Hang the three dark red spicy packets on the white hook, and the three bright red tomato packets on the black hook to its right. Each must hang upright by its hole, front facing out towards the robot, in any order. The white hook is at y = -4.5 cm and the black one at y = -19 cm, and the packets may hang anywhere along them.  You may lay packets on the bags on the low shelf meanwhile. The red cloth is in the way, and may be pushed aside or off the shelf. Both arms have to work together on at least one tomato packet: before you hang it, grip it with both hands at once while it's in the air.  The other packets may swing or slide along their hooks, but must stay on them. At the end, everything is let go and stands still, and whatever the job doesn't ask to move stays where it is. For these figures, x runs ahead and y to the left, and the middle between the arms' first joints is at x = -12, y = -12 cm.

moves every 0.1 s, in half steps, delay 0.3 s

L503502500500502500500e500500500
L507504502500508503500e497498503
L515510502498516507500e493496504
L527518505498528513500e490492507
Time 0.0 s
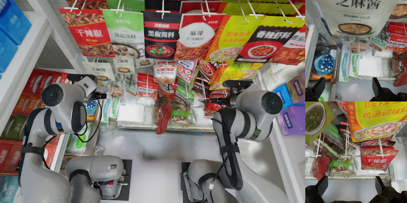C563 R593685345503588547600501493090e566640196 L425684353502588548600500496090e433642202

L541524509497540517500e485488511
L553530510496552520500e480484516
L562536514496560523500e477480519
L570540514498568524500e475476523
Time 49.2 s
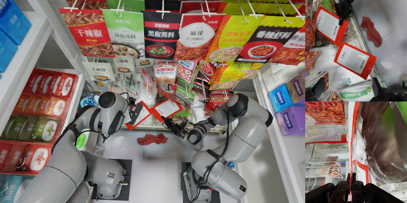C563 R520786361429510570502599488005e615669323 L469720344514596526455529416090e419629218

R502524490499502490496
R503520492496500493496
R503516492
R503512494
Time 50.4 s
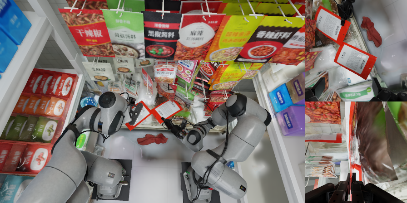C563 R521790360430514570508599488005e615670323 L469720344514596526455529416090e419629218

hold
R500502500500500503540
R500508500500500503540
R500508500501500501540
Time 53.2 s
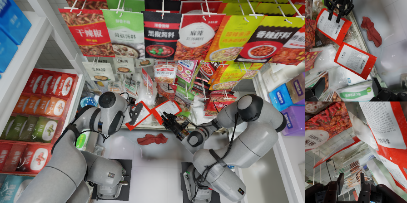C563 R519764361438505578460584462036e617654313 L469720344514596526455529416090e419629218

R486436570492512553500
R485438572491512555500
R483440573491514558500
R483440576491514558500
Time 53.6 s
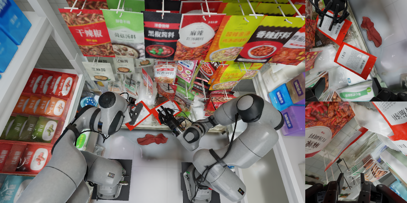C563 R514755368440497580441569458036e615653314 L469720344514596526455529416090e419629218

R483438576491514558500
R486438576491514558500
R487436577491514558500
R489436576491516558500
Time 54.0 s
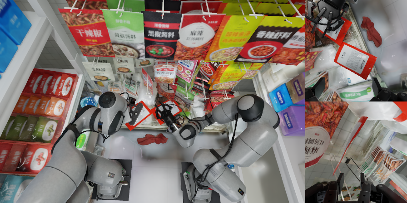C563 R510749375444489582424547454036e618659316 L469720344514596526455529416090e419629218

R490436577489516556500
R491436576488516558500e522572509
R501446562493514542500
R510456546500512527500
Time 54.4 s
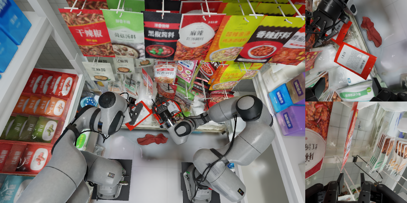C563 R505744383450482585414521454036e620668319 L469720344514596526455529416090e419629218

R516466532505510514500
R520470525505508509500
R519470523505508506500
R520468522507508505500
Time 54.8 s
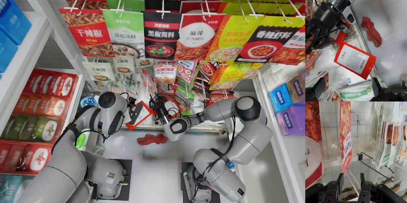C563 R502741389457480588410502456036e621674321 L469720344514596526455529416090e419629218

R518472519506506503500
R514480512504504502500
R507490505
R501496499
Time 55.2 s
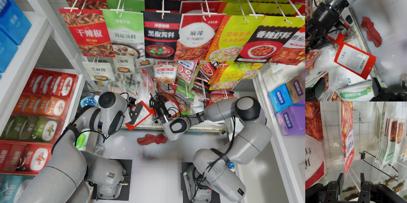C563 R503739391459477588409500458036e621675321 L469720344514596526455529416090e419629218

R496500496
R495500494
R496500496
R496500496
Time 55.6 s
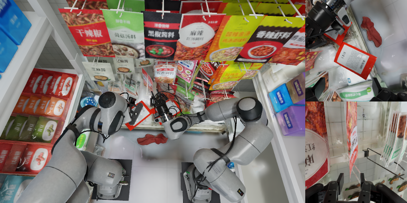C563 R505737393461476589408500460036e622675320 L469720344514596526455529416090e419629218

R496500496
R499500496
R499500496
R499500496
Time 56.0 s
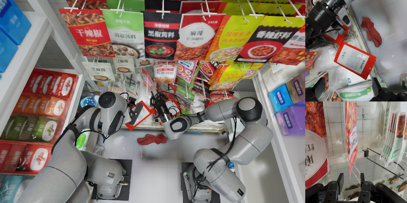C563 R505737392461476589408499460036e622676320 L469720344514596526455529416090e419629218

R497500497
hold
hold
hold
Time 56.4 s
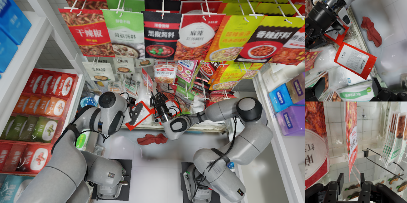C563 R504737392461476589408500460036e622676320 L469720344514596526455529416090e419629218

hold
Re517524492
Re535546484
R504500502e549570476
R508500506e558590468
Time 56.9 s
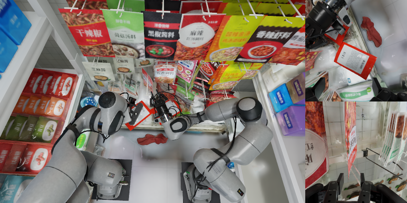C563 R504737392460476589409500459036e623676320 L469720344514596526455529416090e419629218

R508502509498504504500e559602464
R504504507
R498504507
R491504503
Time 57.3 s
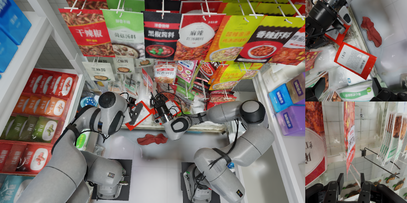C563 R504736391459476588409502458036e628682317 L469720344514596526455529416090e419629218

R487500498
R489496497502494496500
R493496495502494496500
R496498496502496496500
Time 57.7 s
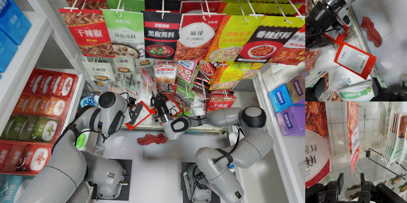C563 R505737392463476590408498461036e633693313 L469720344514596526455529416090e419629218

R497500494
R499500496
R499500496
R500502494
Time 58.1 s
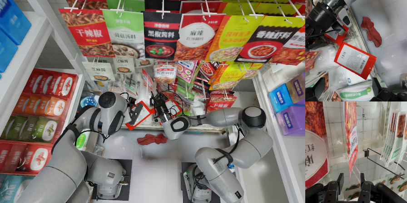C563 R504737393462476589408498460036e633694314 L469720344514596526455529416090e419629218

R502504496
R504504496
R506504497
R507506499
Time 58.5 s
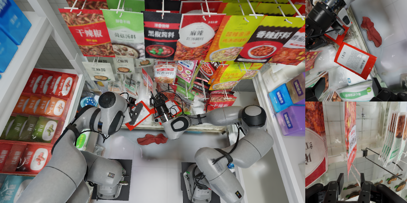C563 R504736392460475588409502459036e632691314 L469720344514596526455529416090e419629218

R506504500
R507502502
R506500503
R504500502
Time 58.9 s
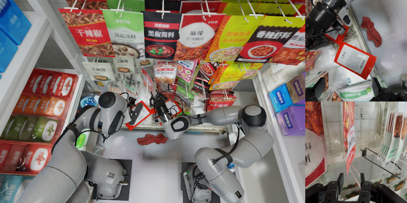C563 R503737392459476588409501458036e632690315 L469720344514596526455529416090e419629218

hold
hold
R497500517
R492502532
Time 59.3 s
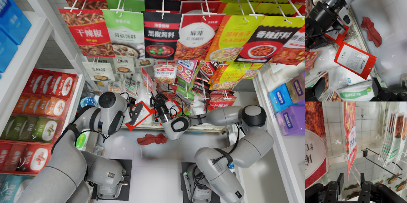C563 R504737392460476589409500459036e632690314 L469720344514596526455529416090e419629218

R487502548
R478500559
R474500549
R472502534e475500523
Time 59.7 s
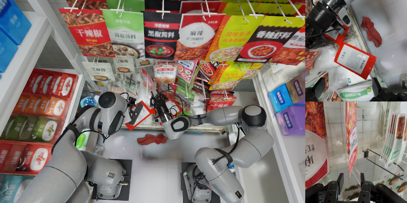C563 R505737393461477589408499460036e631690315 L469720344514596526455529416090e419629218

R463504542e466502528
R455504558
R459500571
R463498578
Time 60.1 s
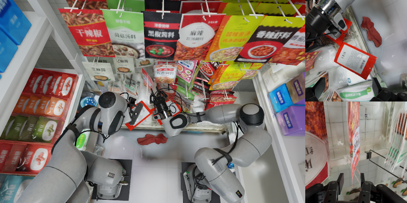C563 R504737398462476589408499461036e629690317 L469720344514596526455529416090e419629218

R471500560
R480504540
R485506522499496499465
R488508514499496499465
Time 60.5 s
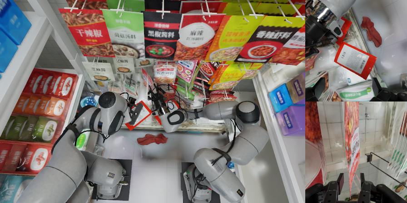C563 R500736406462476589408499461036e625690320 L469720344514596526455529416090e419629218

R490506510499498499468e491496505
R493502507500498500485e491496505
R493502504500500500494
R497502503
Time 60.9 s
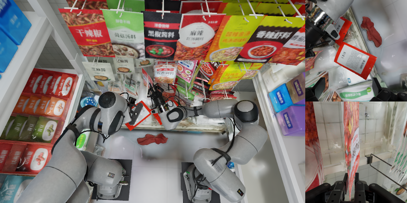C563 R499737409461476589408500460011e623690322 L469720344514596526455529416090e419629218

R499498493
R499496482
R500494462500494500497
R501492439500486500497
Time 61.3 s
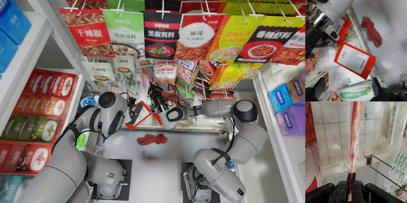C563 R498737410461476589409500459004e623689322 L469720344514596526455529416090e419629218

R505492417500478500497
R507492396501470499497
R509492377502464496496
R511492367502462496496
R511492370503464494497
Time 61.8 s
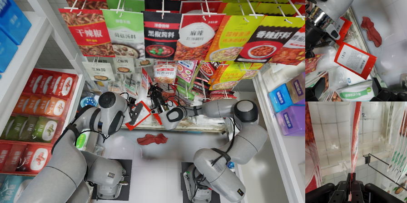C563 R498736408458476588410498456004e624688321 L469720344514596526455529416090e419629218

R510490376504464496496
R510490381504464499496
R510490384504464499497
R511488386504464499497
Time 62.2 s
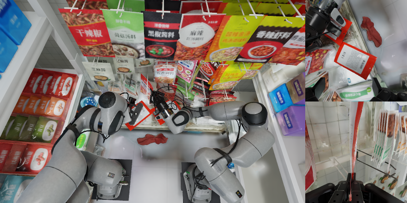C563 R499736394445477580418498443004e630683315 L469720344514596526455529416090e419629218

R511488386503466497497
R509488407503474497497
R507488431504482499497
R505484441504488499497
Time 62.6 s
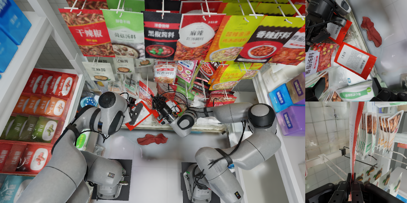C563 R500736382433476571428498431004e633677311 L469720344514596526455529416090e419629218

R504480442506492500497
R502476435506494500497
R503470429506494500497
R503466427506494500497
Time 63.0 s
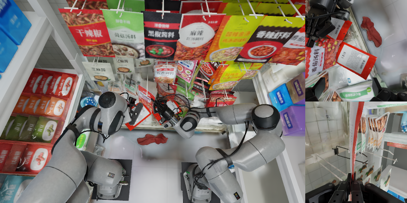C563 R500736376428477566432498426004e634672308 L469720344514596526455529416090e419629218

R503462427507496499497
R503464424510496499497
R503466421510498499497
R504470431510498499497
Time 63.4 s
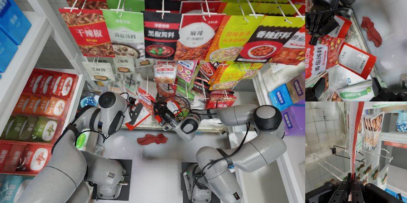C563 R500735371428478566433496425004e635671306 L469720344514596526455529416090e419629218

R504478434509498497497
R508480441510498499497
R515480451510500499497
R519478458511502500497
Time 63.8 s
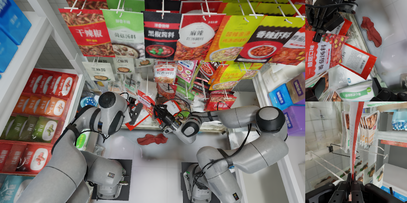C563 R500734365427478565434496425004e636670304 L469720344514596526455529416090e419629218

R520476460513502502497e522500468
R520474460511502503497
R518472461511502503497
R517470468513502505497
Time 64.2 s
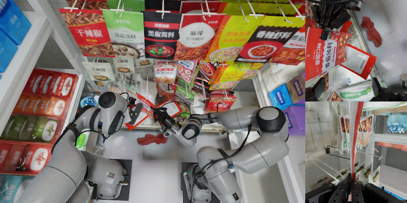C563 R499735360426480564435497424004e636669303 L469720344514596526455529416090e419629218

R512468472513502505497
R512466478513502505497
R511466479513502505497
R511464479513502505497
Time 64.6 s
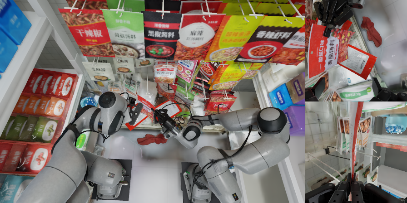C563 R500736358426481564435497424004e637669302 L469720344514596526455529416090e419629218

R511464479513502505497
R512468483510504505497
R510478488506504503497
R506488495
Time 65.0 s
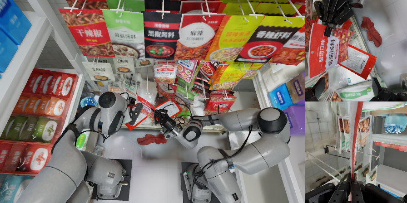C563 R500735357425479563436498423004e638669301 L469720344514596526455529416090e419629218

R501496499
hold
R496500501
R496502501
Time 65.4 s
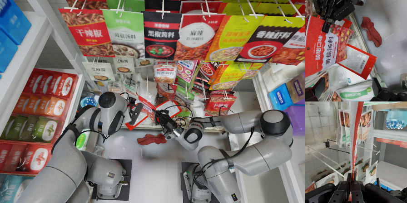C563 R502732355427476564434500425004e640669299 L469720344514596526455529416090e419629218

R496502501
R496502501
R496502501
R496502501
R496502501
R496502501
R468508492510496493496
R441516481523492487496
R437516479523492487496
R434518476525484485496
R439514475526478484497
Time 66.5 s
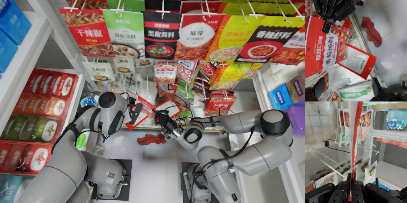C563 R501732354426476563435503424004e639669300 L469720344514596526455529416090e419629218

R443504471529476481497
R443498465529472478497
R450482464523478481497 L500500500500500500460
R460470466516484485497 L500500500500500500460
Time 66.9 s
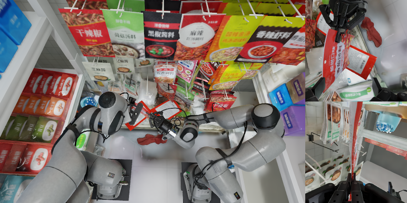C563 R490733349419473552442519420004e632669308 L469720344514596526455529416090e419629218

R473468471509490489497 L500500500500500500460
R485480478503496492497 L500500500500500500464
R494488484497500491497 L500500500500500500480
R499490490496504493497 L500500500500500500487
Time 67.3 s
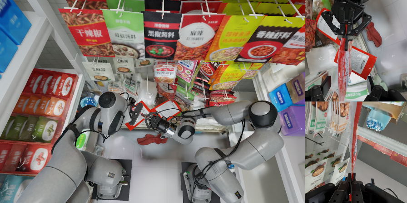C563 R483729345412473540453532418004e628666311 L469720344514596526455529416064e419629218

R500490494495504494497e513492482
R503488497496506496497e516496479
R506488500496506496497
R508488503496508496497
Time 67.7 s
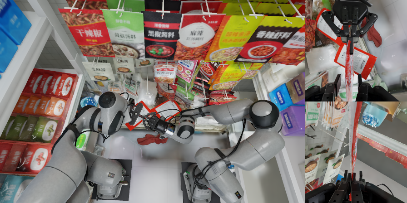C563 R480725341411474536456534417004e626662310 L469720344514596526455529416036e419629218

R508488503496508496497
R510490505496508496497
R511494506496508496497
R514500509496508496497
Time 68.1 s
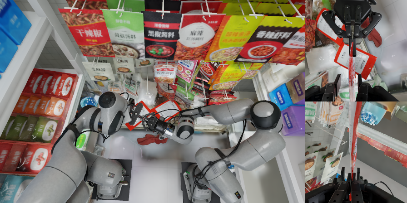C563 R478723339410474536457534417004e626661310 L469720344514596526455529416036e419629218

R515502510496506496497
R514504512496506496497 L500500500500500500464
R514502512496506496497e520506484 L500500500500500500464
R512502510497506497497e519506485 L500500500500500500465
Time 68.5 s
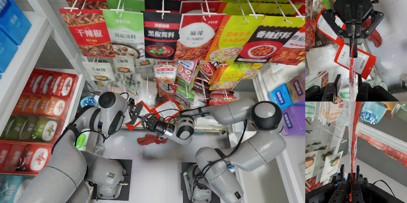C563 R478721339410474536457534417004e627660309 L469720344514596526455529416036e419629218

R508500506 L500500500500500500482
R504500499 L499498501500500500492
L499498501500498500492
L497498503500498500492
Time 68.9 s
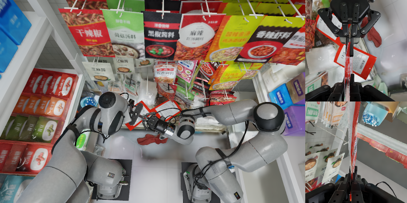C563 R479722340411476538456535417004e628660307 L469720344514596526455529416008e419629218

L497498503
L497498503
L497498503
L497498503
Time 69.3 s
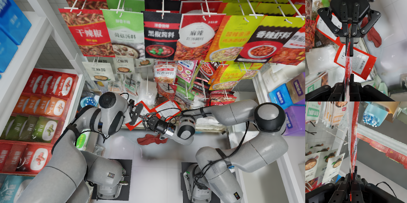C563 R479722340411476538455535418004e629660307 L470720344514596526455529416007e419629218

L497498503
L497498503
L497498503
L497498503
L497498503
L497498503
L497498503
L497498503
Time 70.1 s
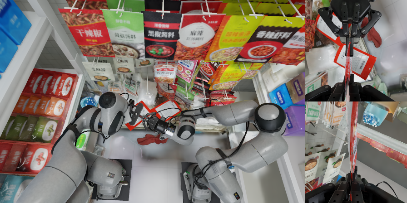C563 R479722340411476539455534417004e629661307 L470720344514596526455529415007e419629218

L497498503
L497498503
L497498503
L497498503
L497498503
L497498503
L497498503
L497498503
L497498503
L497498503
L497498503
R500504500500500500533 L497498503
R500504500500500500533 L497498503
R500504500500500500532 L499498501
R497500500500500500517 L504498499
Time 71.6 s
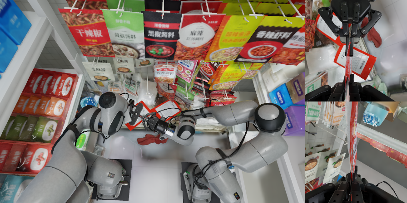C563 R479722340411476539455534417004e629661307 L470720344514596526455529415007e419629218

R496496501 L513498496500506500493
R494496503 L514498495500506500494
R522502491 L514498495500506500494
R549510479 L513500493
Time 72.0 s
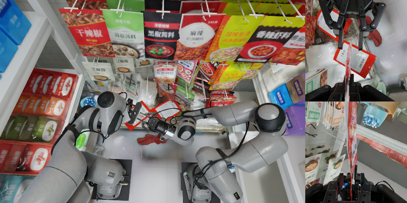C563 R480723340411477540454533417037e630661306 L467720345513596526458529414007e420629218

R562514473 L509500495
R584520476494500500500 L506500497
R596522480487498501500
R588522481486496502500e530456415
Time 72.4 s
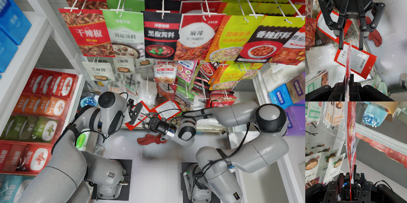C563 R482723338411476539454534418037e631661304 L469720345514596526456530415007e419629218

R583524502472496502500e514444418
R574524518462496503500
R567524534452494504500
R562524541450492502500
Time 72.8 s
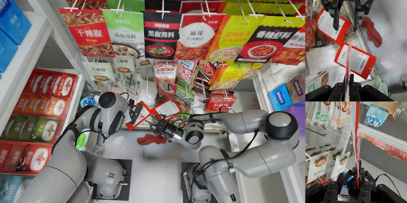C563 R494724337413474542451529418037e639661294 L470720344514596526455530416006e419629218

R562522549450498500500
R564522558451504497500
R551522546461506493500
R551522549465514489500
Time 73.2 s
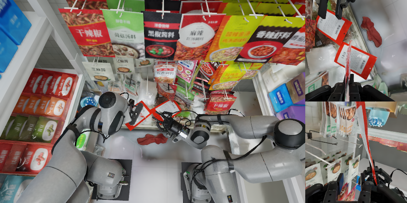C563 R505725343415478549449508414037e641657284 L470720344514596526455530416006e419629218

R555522553468522486500
R542520540474518486500e473450462
R549518544475524485500e475452461
R555518553477532484500
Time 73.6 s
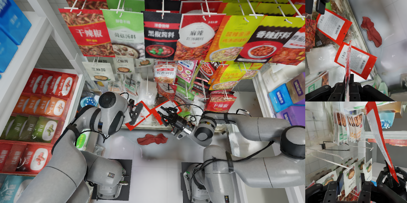C563 R513726353419487557443493418037e640650276 L470720344514596526455530416006e419629218

R566518565482540484500
R568520568488544481500
R551522546494530484500
R548524546502530487500e481482521
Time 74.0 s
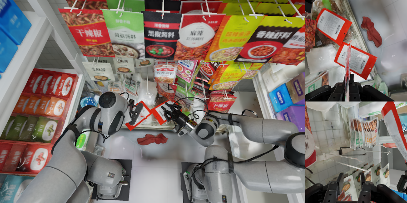C563 R520726361429497570431487429037e639647270 L470720344514596526455530416006e419629218

R553526552507534490500e489498541
R560534556516542494500
R555540553520542498500
R530534538514528498500
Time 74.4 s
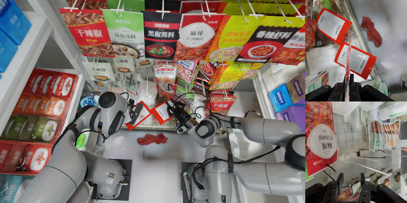C563 R529727369443502582418490443037e638645270 L469720344514596526455530416006e419629218

R520532533516522499500
R517524536518520502500e524582570
R521520540521520502500e530594565
R510518532515512502500
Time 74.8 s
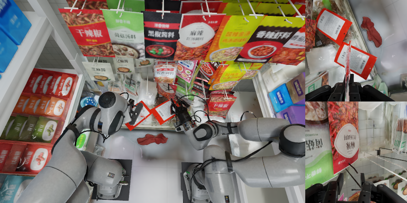C563 R538731375461494592408496461037e639649278 L469720344514596526455530416006e419629218

R505518528513510502500
R505512526513508502500
R506510524513508502500
R503510521514506501500e510560532
